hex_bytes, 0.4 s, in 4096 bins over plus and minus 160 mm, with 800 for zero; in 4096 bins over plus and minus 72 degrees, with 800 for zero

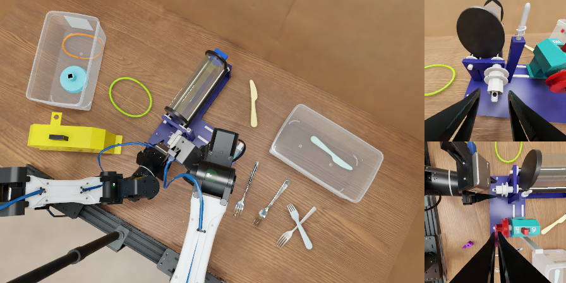R -42 755 61, -28 94 21, 57 -1 82, 5. L -138 867 119, 47 46 75, 83 4 -55, 44. Camera 959, 0 99 16, 100 0 0

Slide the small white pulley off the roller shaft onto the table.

7FF800805805800807FFF8257FF8497FC7F97FA886
